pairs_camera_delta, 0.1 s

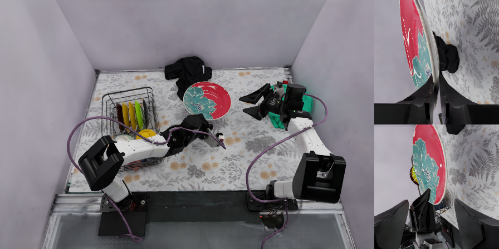R 238 -85 898, -66 -35 66, 39 60 70, 67. L 63 -33 936, 57 -39 72, -16 81 57, 6. Camera 960, -3 -51 -86

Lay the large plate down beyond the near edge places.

R: rotation rx=+0.1 ry=+0.0 rz=+0.0 grip=-1 | L: position x=+6 y=-14 z=-14 rotation rx=+2.5 ry=+3.0 rz=-2.1 grip=-6
